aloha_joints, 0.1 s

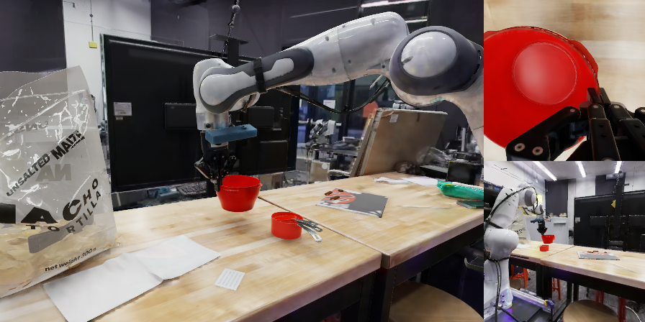R joints 7 26 14 -81 -14 103 27, 655 186 115, -1 -13 -99, 6 99 -13, 4. Camera -7 616 330, 78 -60 -17, -60 -80 4
[0.125, 0.459, 0.253, -1.405, -0.239, 1.805, 0.473, 0.04]

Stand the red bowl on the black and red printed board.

[0.122, 0.449, 0.253, -1.422, -0.233, 1.812, 0.471, 0.00]
